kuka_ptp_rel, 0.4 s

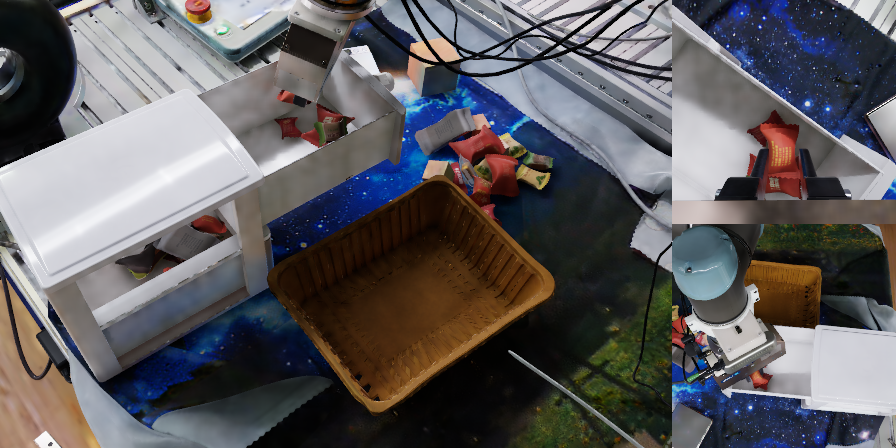R joints -14 -80 90 -111 -80 -43, 624 21 167, 20 12 -97, 51 -86 0, 25. Camera 123 411 724, 46 -40 -79, -65 -76 1

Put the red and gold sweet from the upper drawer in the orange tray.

PTP_REL {A1 -1.52, A2 -8.77, A3 0.85, A4 10.26, A5 -3.10, A6 3.47}
GRIP(18.2)
